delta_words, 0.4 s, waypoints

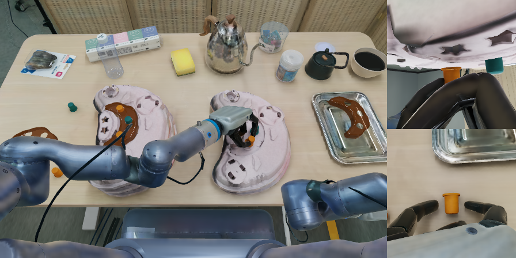R 426 689 231, 1 77 64, 100 0 -1, 37, tips 1 96 117, -10 126 142, -19 80 94, -33 81 77, -49 81 65. L 148 609 331, 71 59 -39, 52 -5 86, 16, tips 12 97 108, 35 114 136, 34 77 90, 45 78 69, 61 79 61. Camera 700, -1 86 52, 100 1 0

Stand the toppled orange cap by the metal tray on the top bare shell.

R right 0 tipaway 0 close 37t502504490i500490497 L right 1 down 3 near 2 tipaway 0 close 16t500500500i500500500r500500500
